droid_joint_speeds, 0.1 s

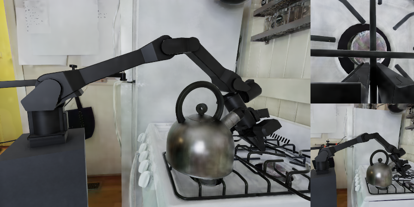R joints -4 158 125 -31 24 3, 592 -113 49, 36 -43 -83, -29 -90 33, 4. Camera 78 -394 266, 41 90 -17, 91 -41 3

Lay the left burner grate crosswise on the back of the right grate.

[0.00, -0.10, -0.03, -0.20, 0.01, 0.02, 0.82]
